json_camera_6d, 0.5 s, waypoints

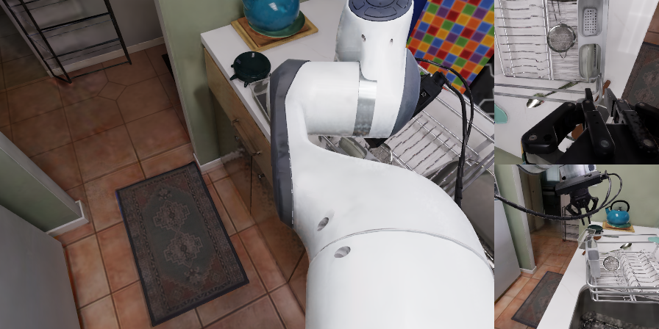R 217 -88 679, 20 29 93, -77 63 -3, 23. Camera 999, 0 -53 -85
{"arm": {"position": [0.217, -0.088, 0.679], "rotation": [0.602, 0.716, -0.355, -0.772, 0.635, -0.030], "gripper": 0.023}}

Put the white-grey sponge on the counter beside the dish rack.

{"arm": {"position": [0.223, -0.081, 0.676], "rotation": [0.628, 0.701, -0.338, -0.769, 0.624, -0.136], "gripper": 0.022}}
